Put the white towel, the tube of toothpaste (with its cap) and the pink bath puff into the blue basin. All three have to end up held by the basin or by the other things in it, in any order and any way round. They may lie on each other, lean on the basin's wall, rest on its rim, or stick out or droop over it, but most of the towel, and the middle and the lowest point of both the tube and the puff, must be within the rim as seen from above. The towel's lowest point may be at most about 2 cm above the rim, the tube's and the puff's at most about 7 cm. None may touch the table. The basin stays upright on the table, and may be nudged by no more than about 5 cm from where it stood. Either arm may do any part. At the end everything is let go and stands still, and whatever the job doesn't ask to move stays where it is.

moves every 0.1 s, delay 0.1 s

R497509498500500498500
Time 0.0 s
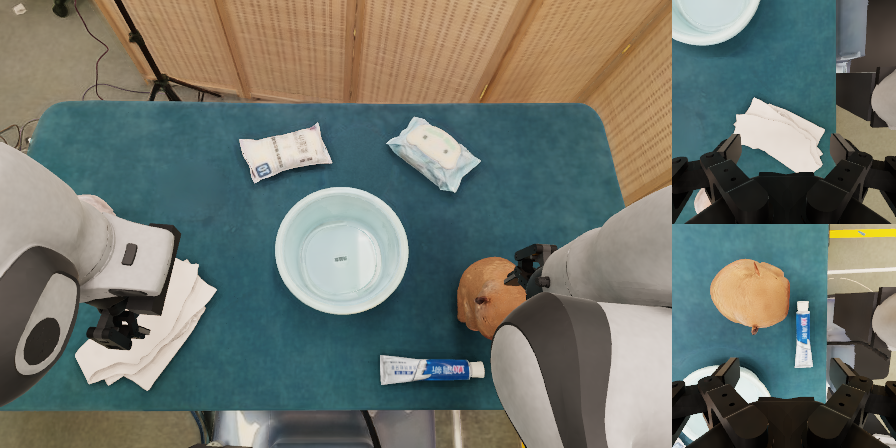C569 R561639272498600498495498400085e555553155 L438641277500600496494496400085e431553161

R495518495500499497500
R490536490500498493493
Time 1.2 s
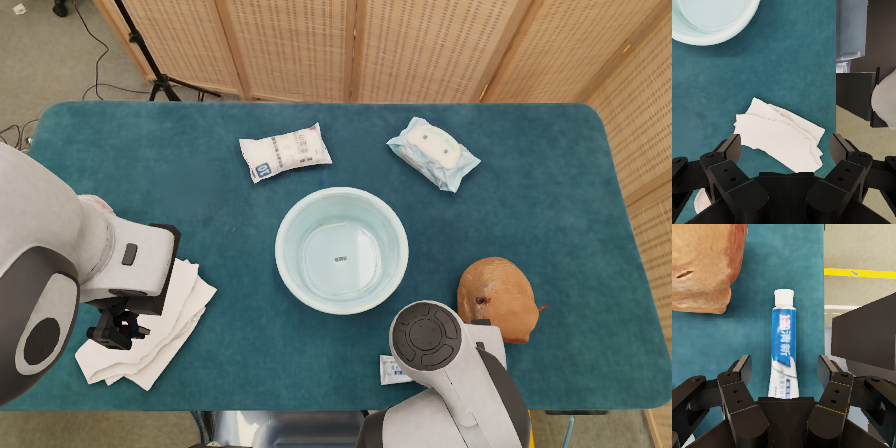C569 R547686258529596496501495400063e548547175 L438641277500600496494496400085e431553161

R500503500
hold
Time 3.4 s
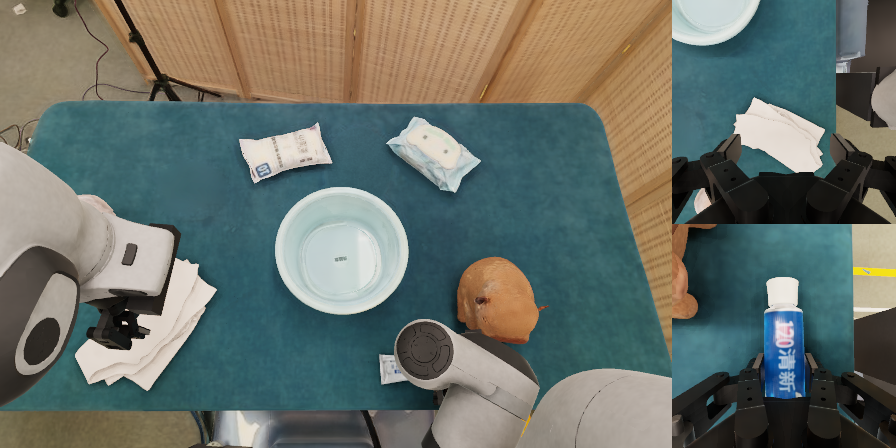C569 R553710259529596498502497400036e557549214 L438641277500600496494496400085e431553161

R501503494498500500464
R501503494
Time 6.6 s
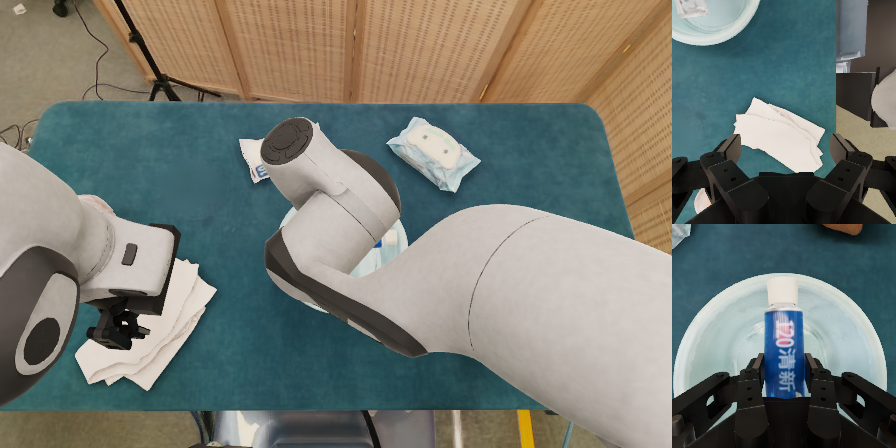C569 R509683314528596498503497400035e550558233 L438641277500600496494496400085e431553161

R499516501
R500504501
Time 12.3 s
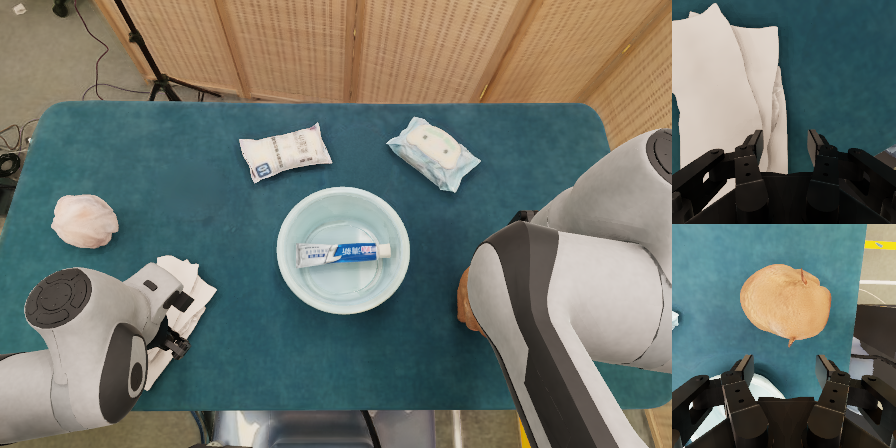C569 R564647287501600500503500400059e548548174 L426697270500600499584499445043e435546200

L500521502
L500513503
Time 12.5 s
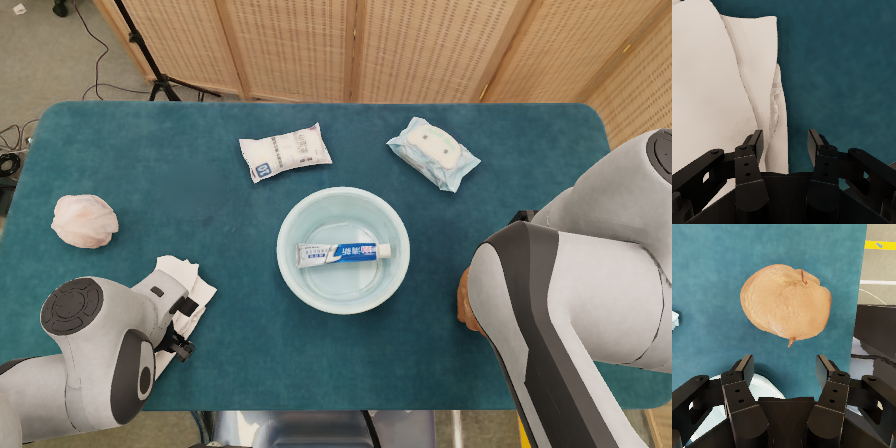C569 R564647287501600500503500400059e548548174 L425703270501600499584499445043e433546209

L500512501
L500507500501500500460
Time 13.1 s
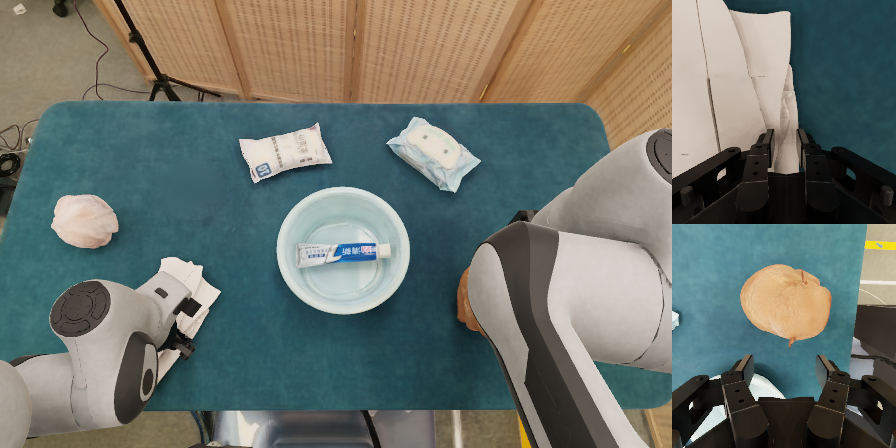C569 R564647287501600500503500400059e548548174 L425707270500600500583500445018e431548216

L500500500500500500486
L500500500500500500490
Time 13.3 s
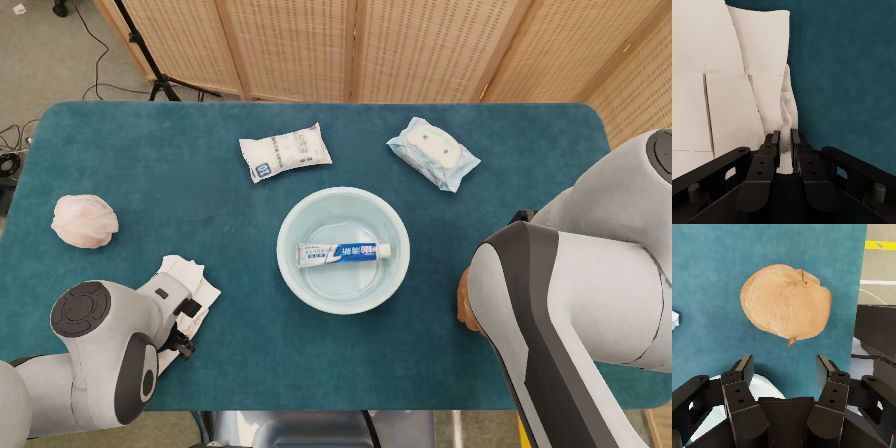C569 R564647287501600500503500400059e548548174 L425707270500600500583500445010e431548216

L500500500500500500490
L500500500500500500490
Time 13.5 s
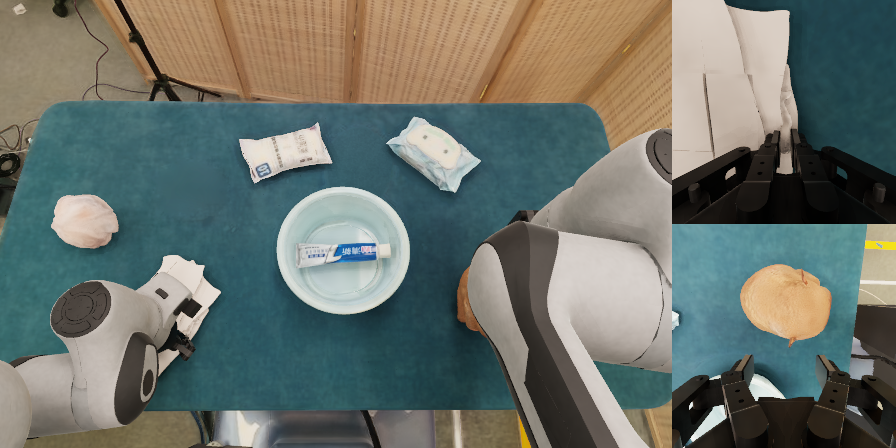C569 R564647287501600500503500400059e548548174 L425707270500600500583500445010e431548216

hold
hold
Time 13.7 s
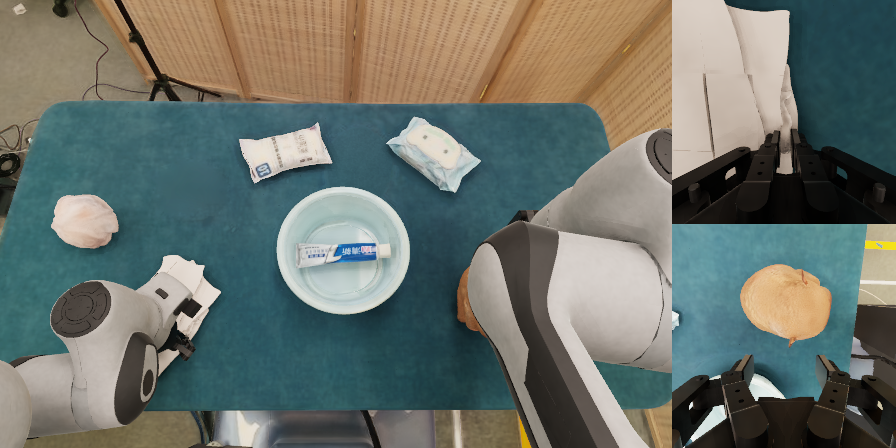C569 R564647287501600500503500400059e548548174 L425707270500600500583500445010e431548216

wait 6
L499490501
L497481502
L494461504
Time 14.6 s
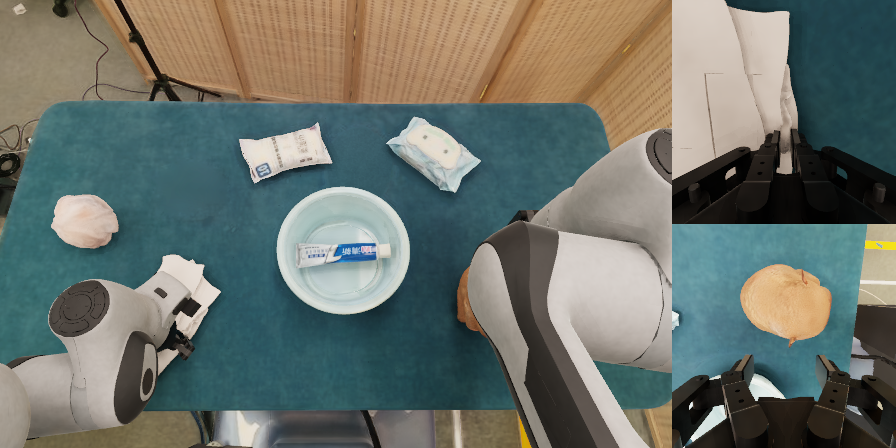C569 R564647287501600500503500400059e548548174 L425705270500600500583500445010e432547212

L492449504
L490438505
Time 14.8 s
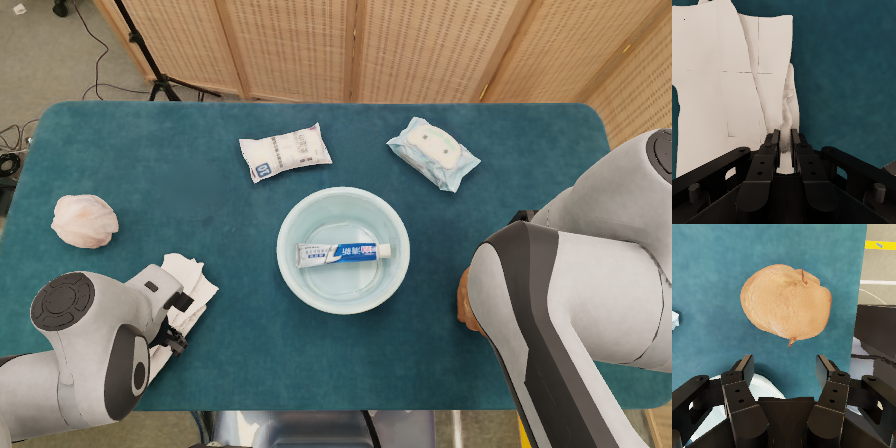C569 R564647287501600500503500400059e548548174 L424697272500600500583500445010e435546200

L490436505
L490436506
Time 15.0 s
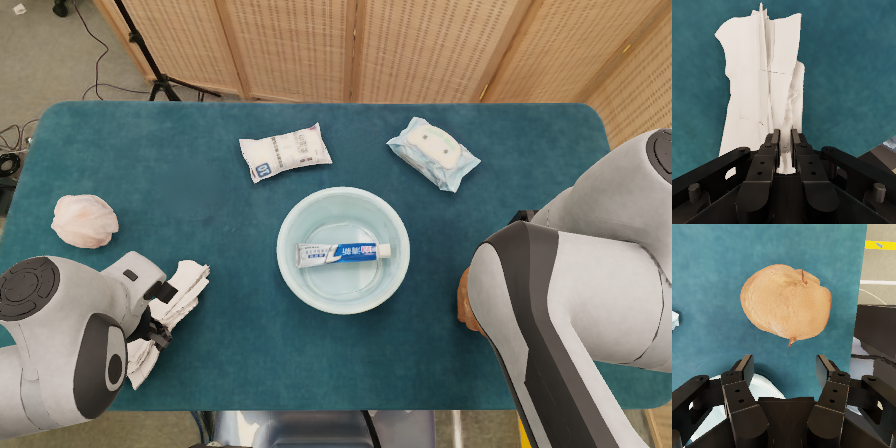C569 R564647287501600500503500400059e548548174 L422683273500600501583500445010e439547184

L488435506
L488435506
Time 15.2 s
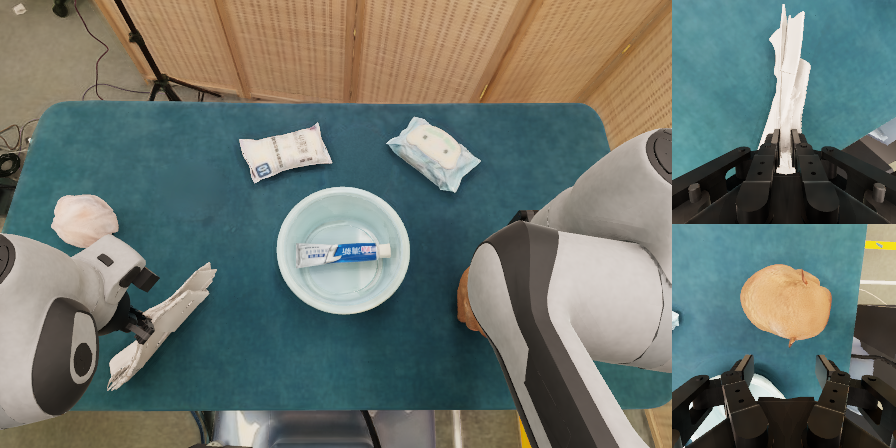C569 R564647287501600500503500400059e548548174 L420670274501600501583500445010e442549173

L488435506
L493436508
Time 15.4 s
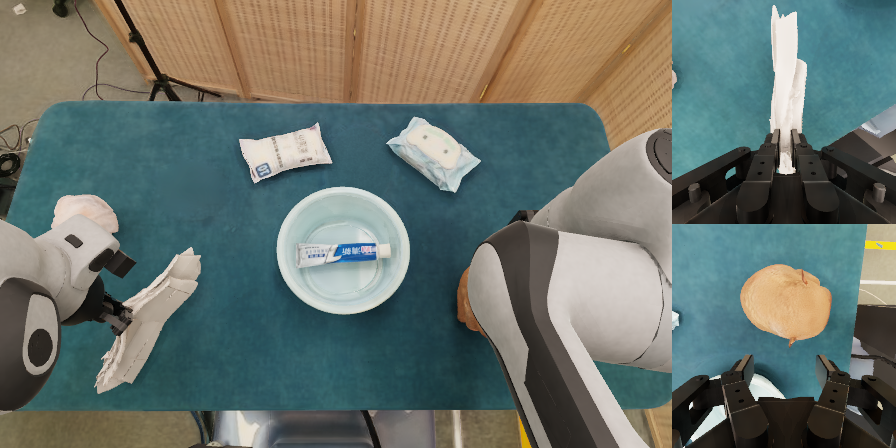C569 R564647287501600500503500400059e548548174 L418656276501600501583500445010e443552166

L497436510
L520450518
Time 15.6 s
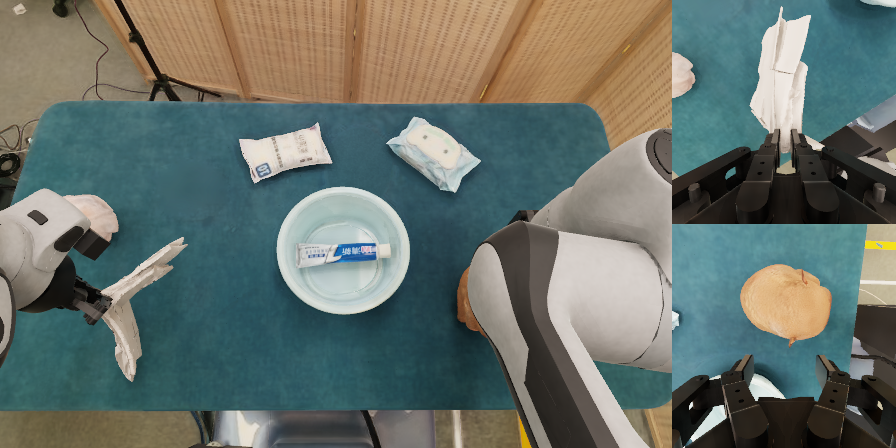C569 R564647287501600500503500400059e548548174 L416643278501600501583500444010e444553164

L539464525
L557487529
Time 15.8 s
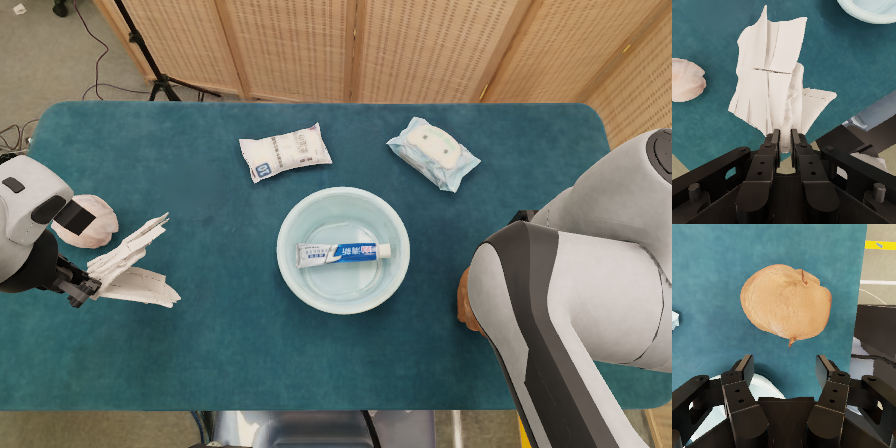C569 R564647287501600500503500400059e548548174 L421633282501600501583500444010e444552165

L557497529
L556501528
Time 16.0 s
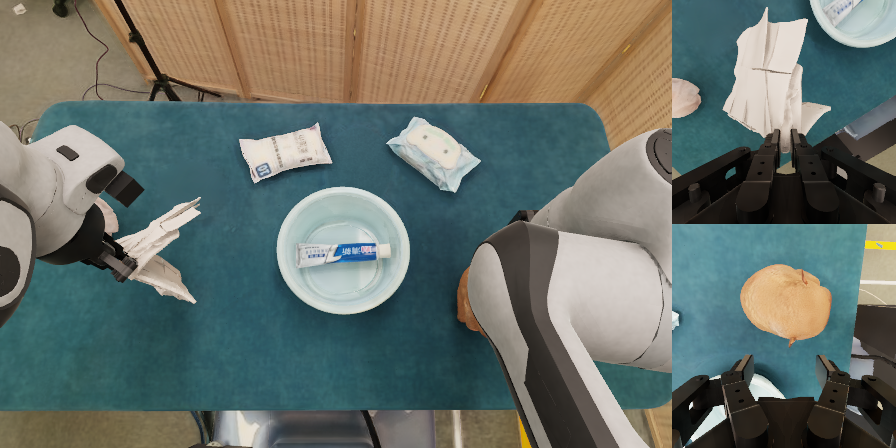C569 R564647287501600500503500400059e548548174 L434631288500600500583500444010e443551169

L558500529
L559499529
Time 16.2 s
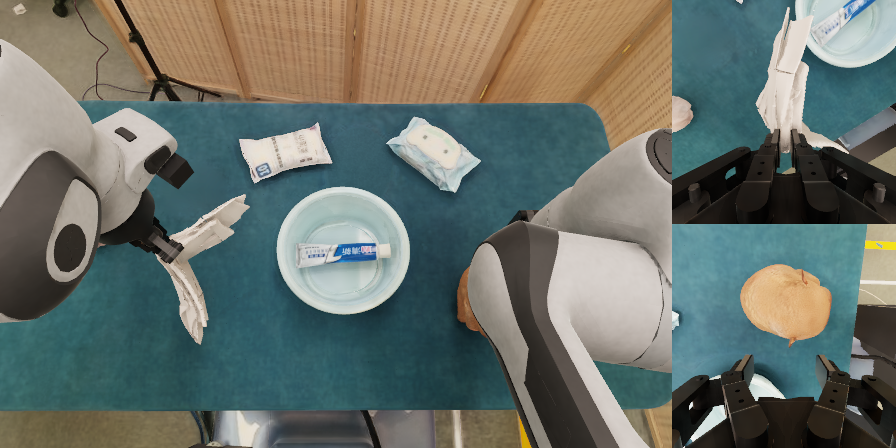C569 R564647287501600500503500400059e548548174 L446631294501600500583499444010e443549175

L558500530
L558500530
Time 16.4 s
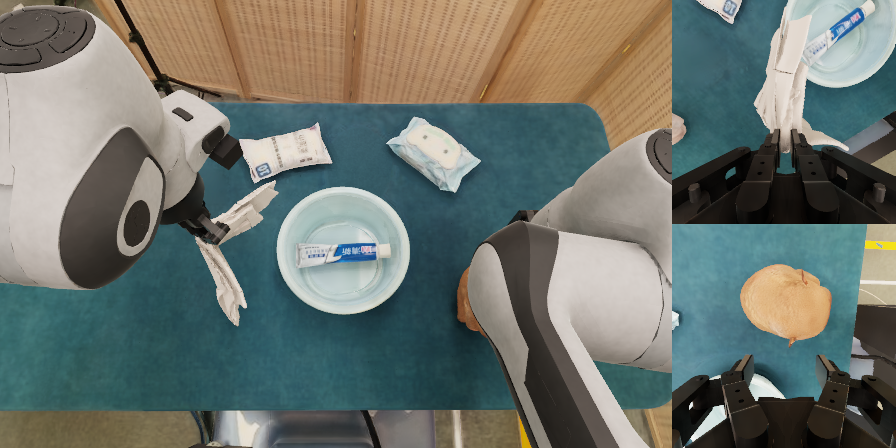C569 R564647287501600500503500400059e548548174 L458631300501600500583499444010e443547182

L557500530
L557499529
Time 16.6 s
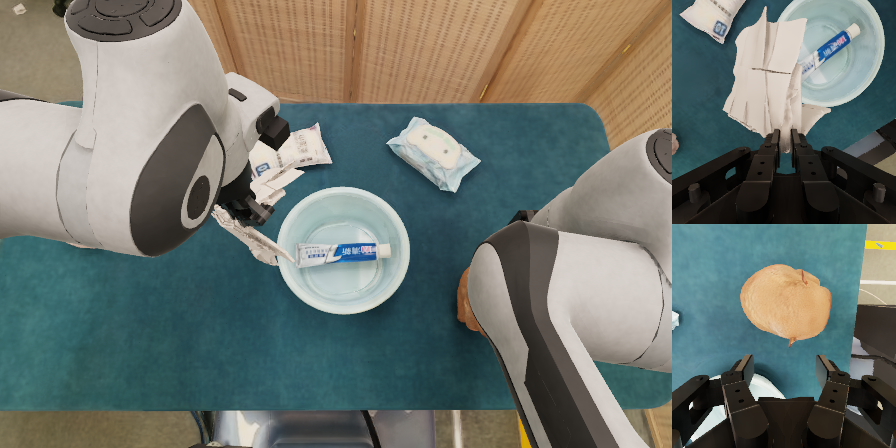C569 R564647287501600500503500400059e548548174 L471632306501600500583499444010e442546191

L558499530
L556500529
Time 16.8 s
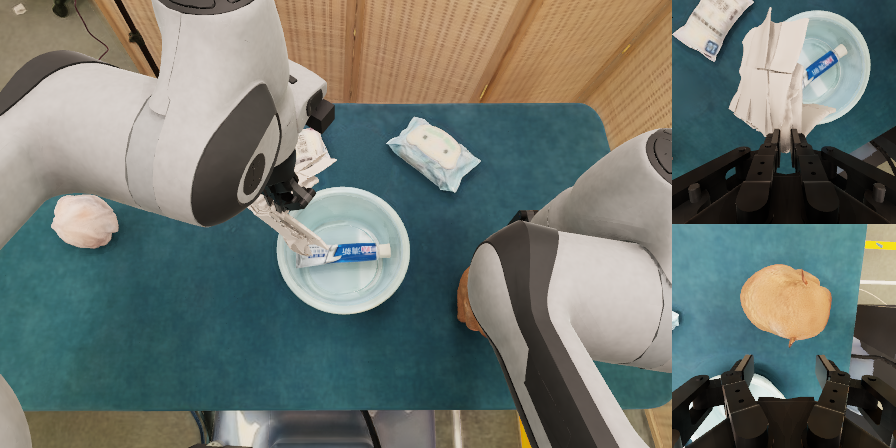C569 R564647287501600500503500400059e548548174 L483632312501600500583499444010e442546201

L553502528
L534514519
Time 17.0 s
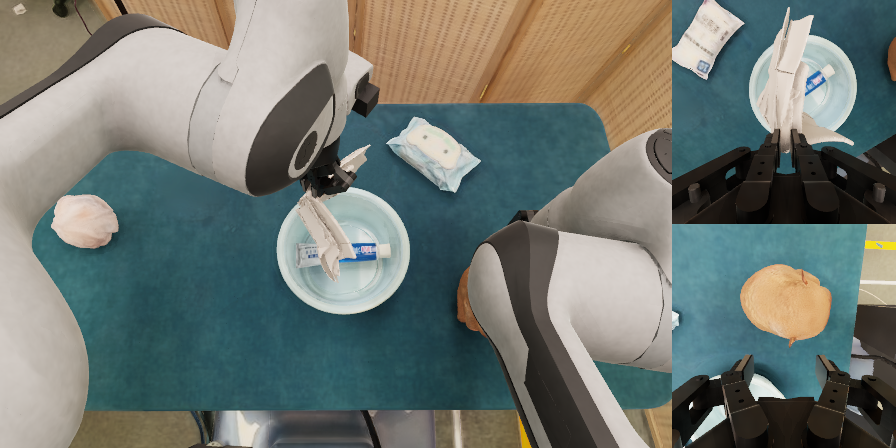C569 R564647287501600500503500400059e548548174 L495632318501600500583499444010e442547211

L519524511
L504524504
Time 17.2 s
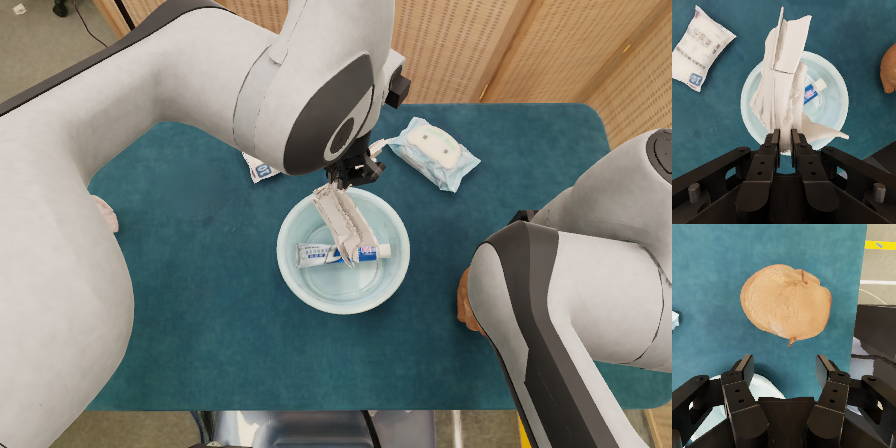C569 R564647287501600500503500400059e548548174 L501636321501600499583499444010e442549219

L502516502
L499505501
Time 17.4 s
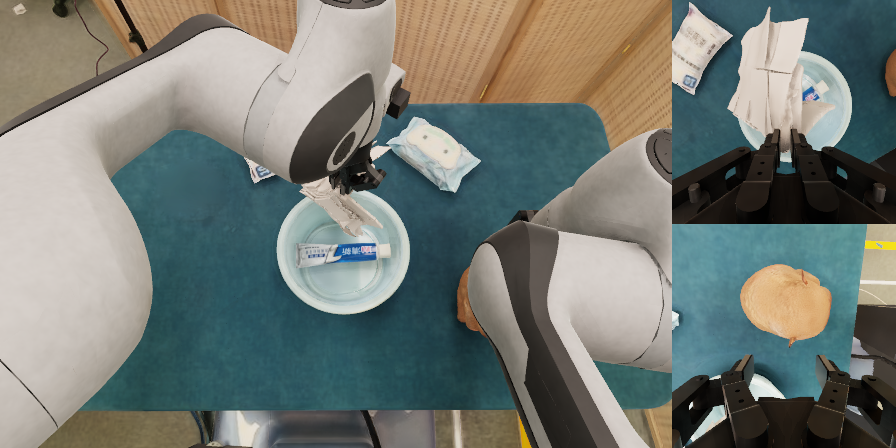C569 R564647287501600500503500400059e548548174 L502641322501600499583499444010e442550221

hold
hold
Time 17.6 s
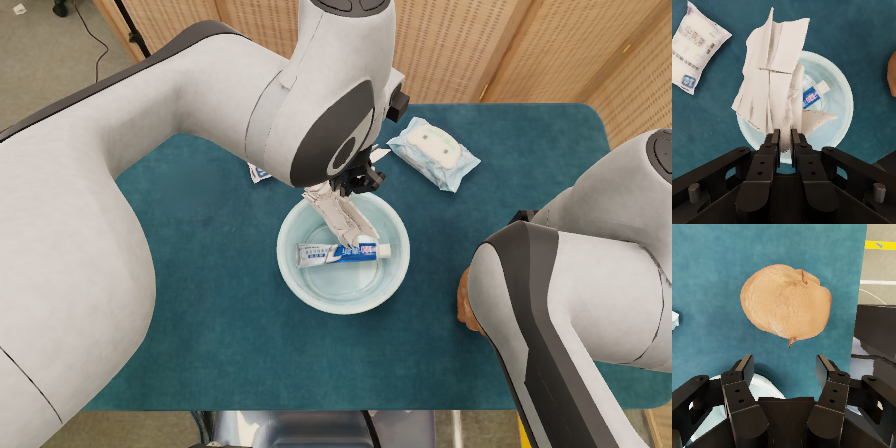C569 R564647287501600500503500400059e548548174 L502642322501600499583499444010e442550222

hold
hold
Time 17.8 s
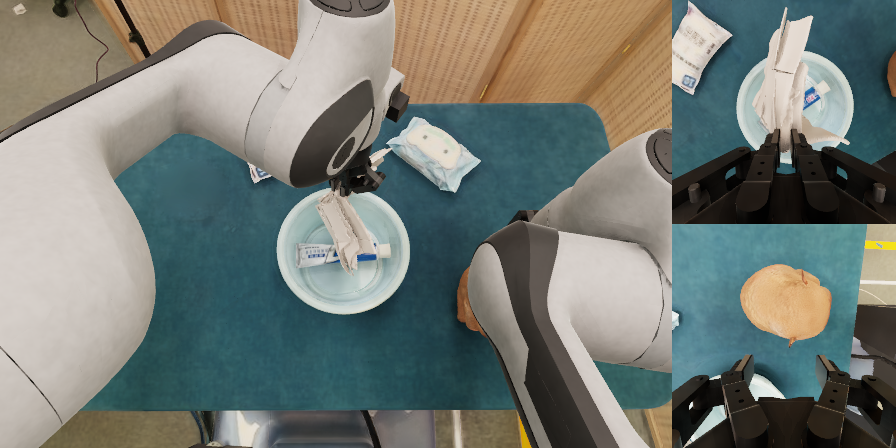C569 R564647287501600500503500400059e548548174 L502642322501600499583499444010e442550222

L501509500
L502518500
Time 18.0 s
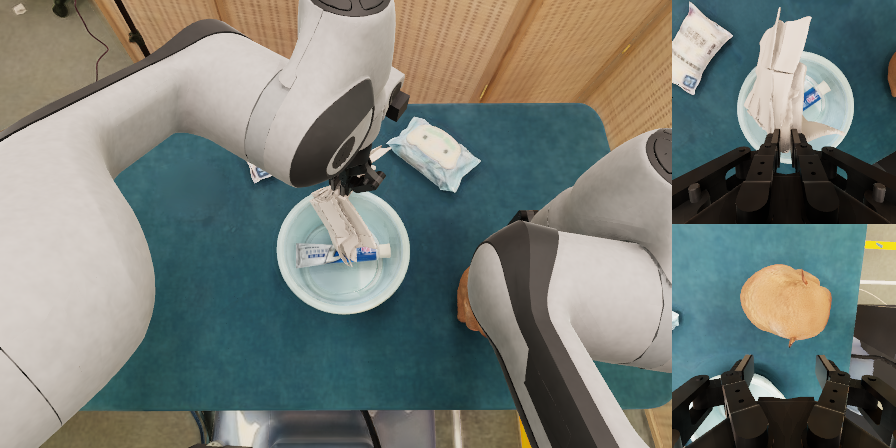C569 R564647287501600500503500400059e548548174 L502642322500600500583499445010e442550222

L506537499
L509547499
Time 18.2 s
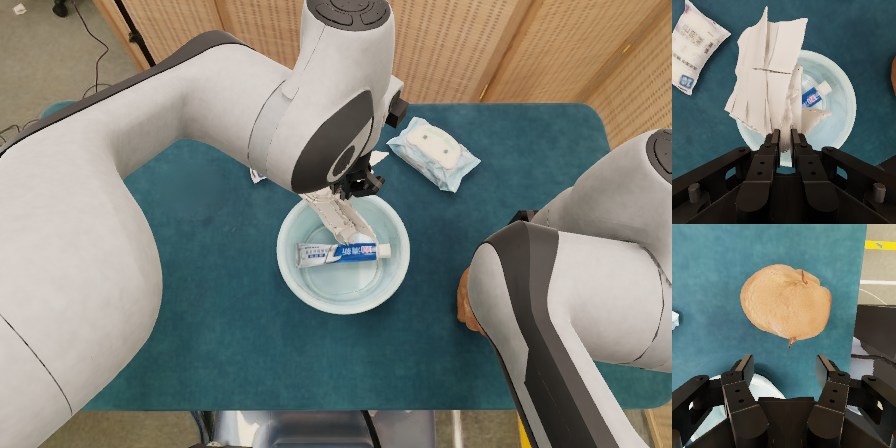C569 R564647287501600500503500400059e548548174 L503647322500600499583499445010e442551224

L515548494
L519542490
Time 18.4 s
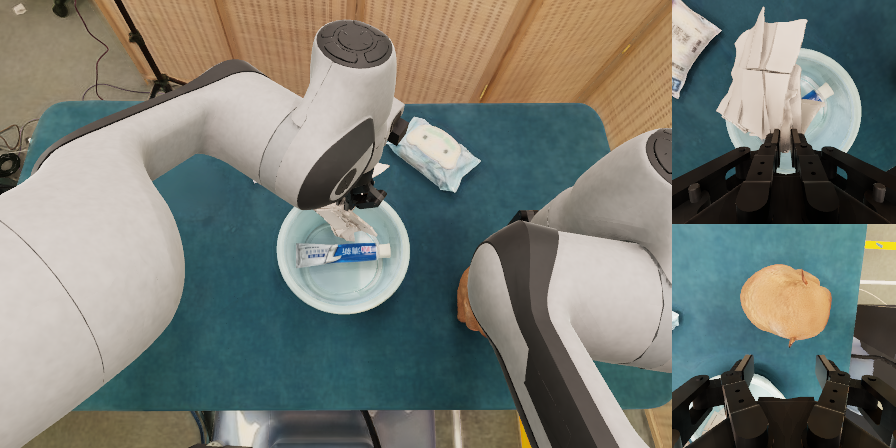C569 R564647287501600500503500400059e548548174 L505657321500600499583499445010e442552228

L524534485
L526532483
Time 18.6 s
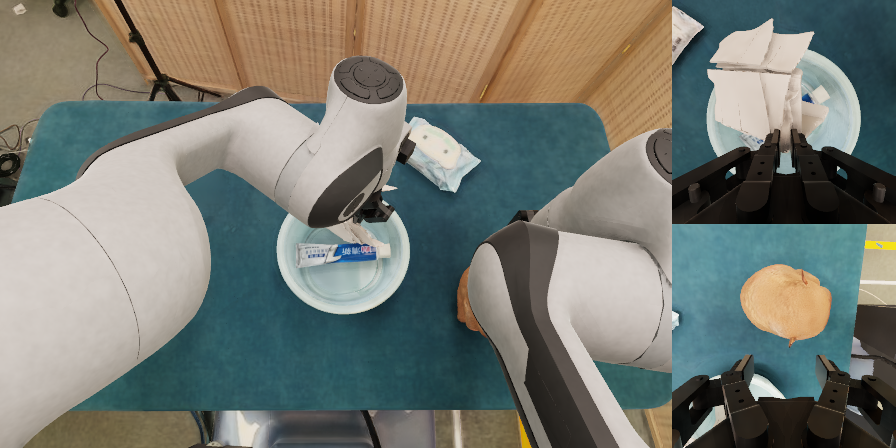C569 R564647287501600500503500400059e548548174 L510665318500600499583499444010e443554231

L524532484
L520532486
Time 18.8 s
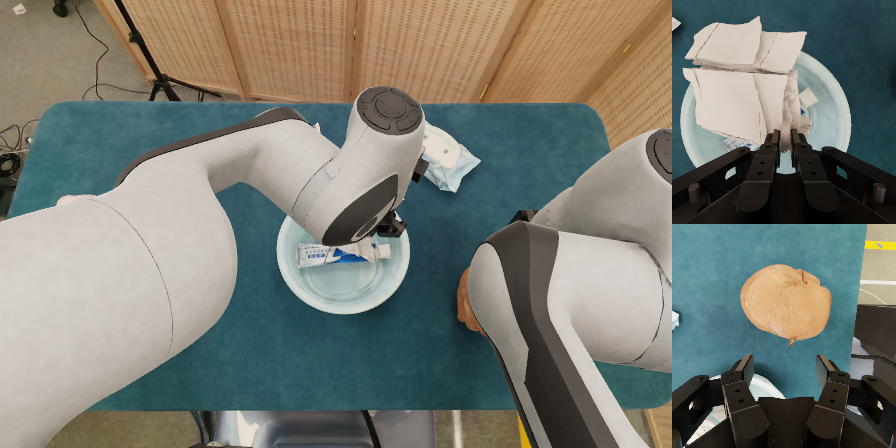C569 R564647287501600500503500400059e548548174 L515672315500600499583499444010e445556234

L514532490
L511529494
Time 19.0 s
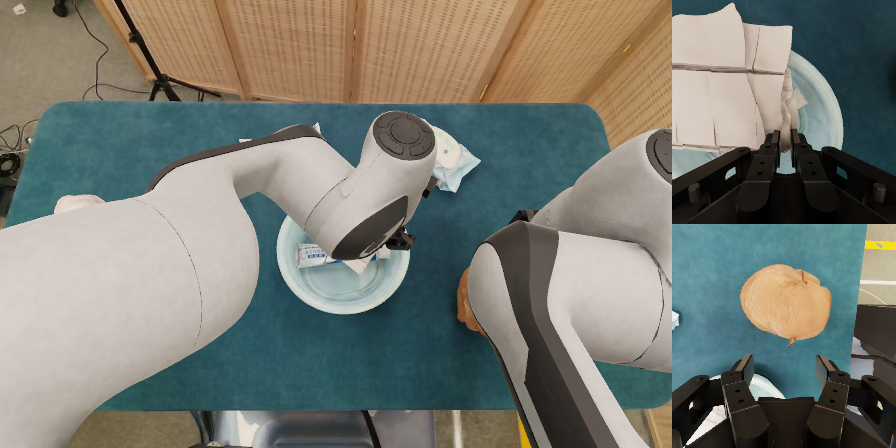C569 R564647287501600500503500400059e548548174 L519678312500600499583499444010e447558237

L507521497
L504516498
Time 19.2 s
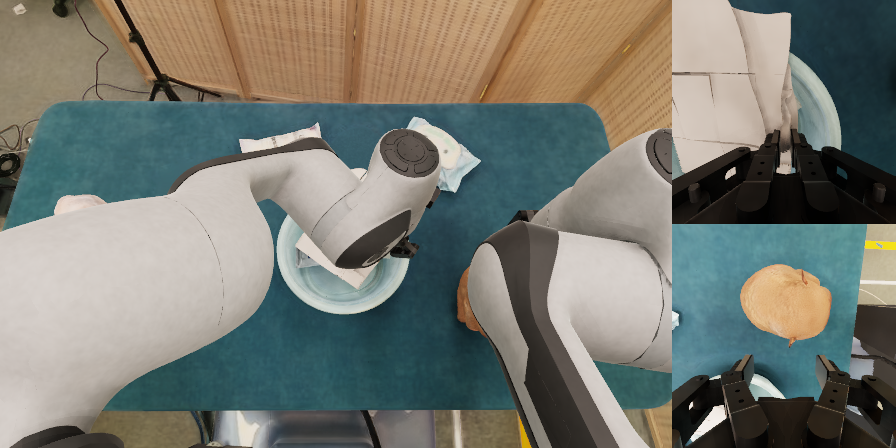C569 R564647287501600500503500400059e548548174 L521684310500600499583499445010e448560240

L502507499
L501503499
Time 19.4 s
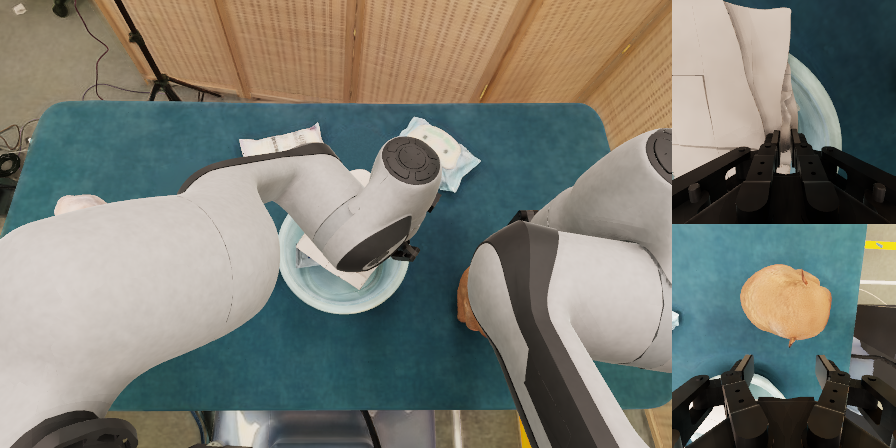C569 R564647287501600500503500400059e548548174 L522686310500600500583500445010e449561241

hold
hold
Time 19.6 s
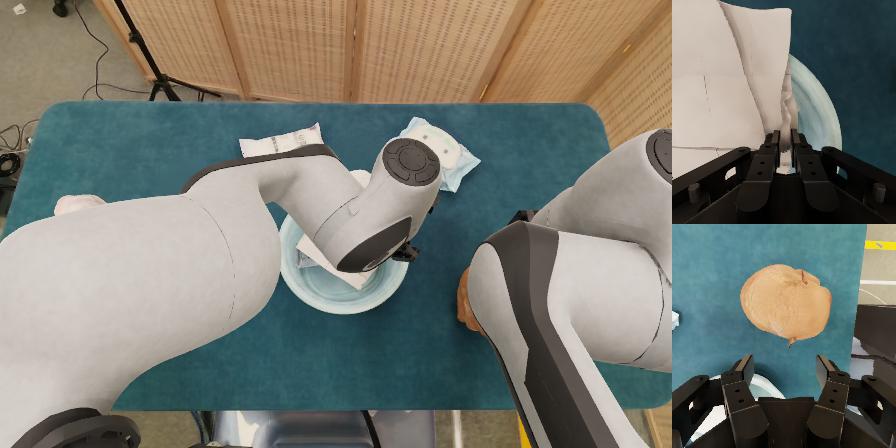C569 R564647287501600500503500400059e548548174 L522687310500600500583500445010e449561241

L500500500500500500522
L500499500500500500522
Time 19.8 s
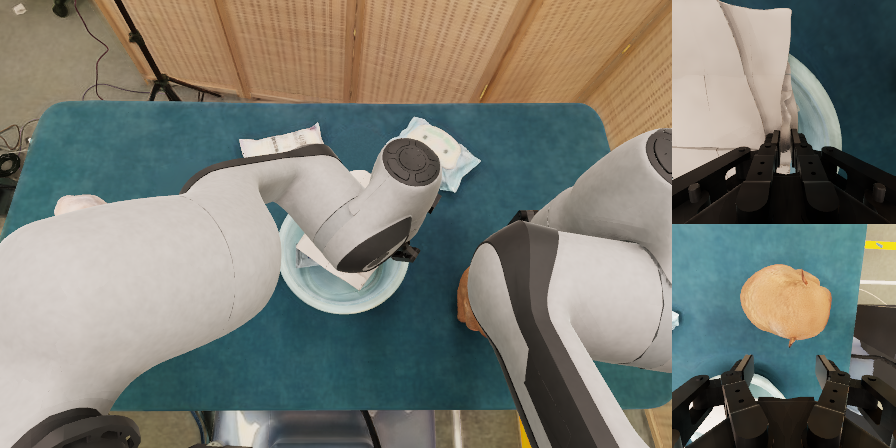C569 R564647287501600500503500400059e548548174 L522687310500600500583500445010e449561241

L500499500500500500521
L500498500500500500513
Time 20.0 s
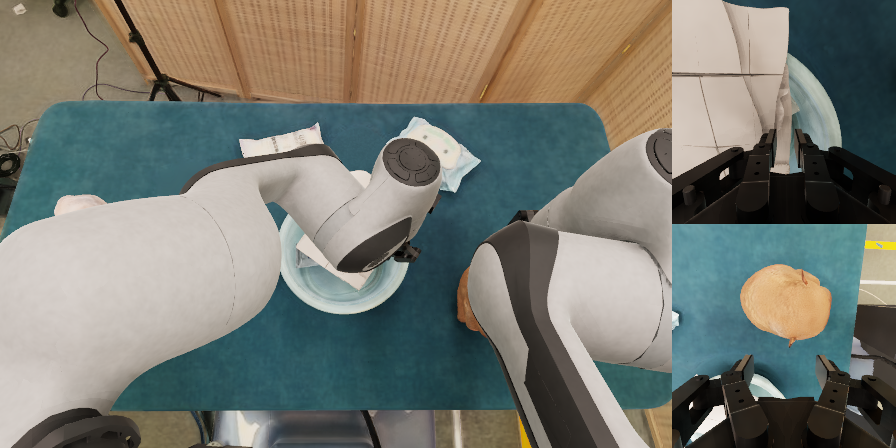C569 R564647287501600500503500400059e548548174 L522686310500600500583500445023e449561241

L500498500500500500505
hold
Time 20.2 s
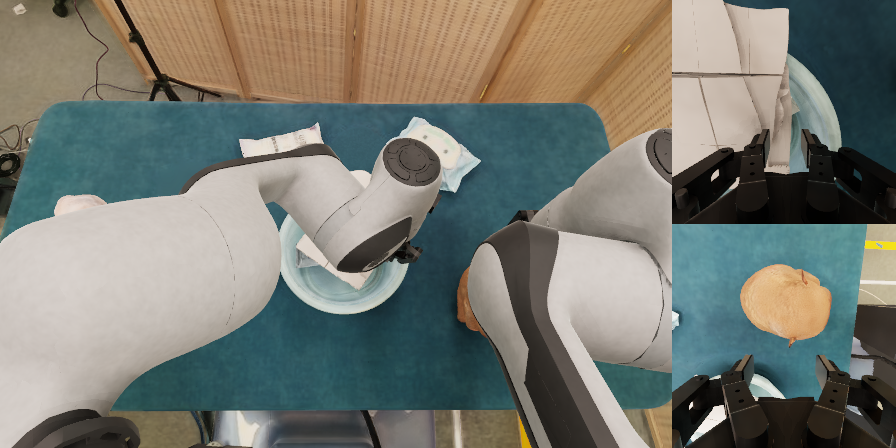C569 R564647287501600500503500400059e548548174 L522686310500600500583500445032e449561241

hold
hold
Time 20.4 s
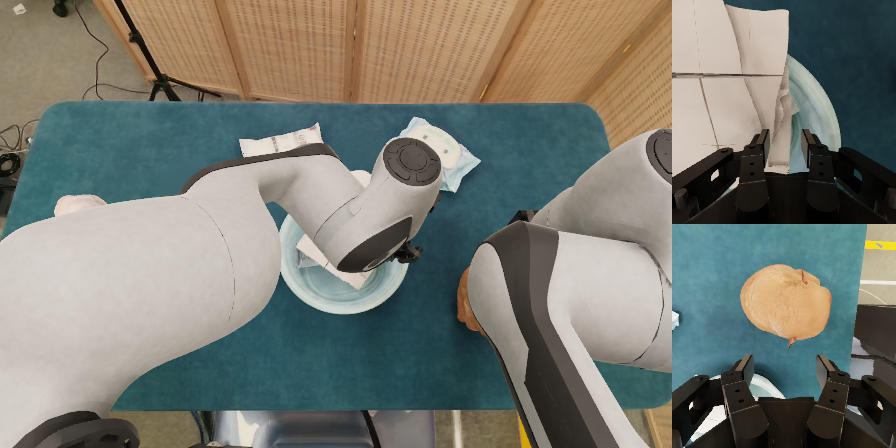C569 R564647287501600500503500400059e548548174 L522686310500600500583500445032e449561241

hold
L500490500
L500481500
L498461500
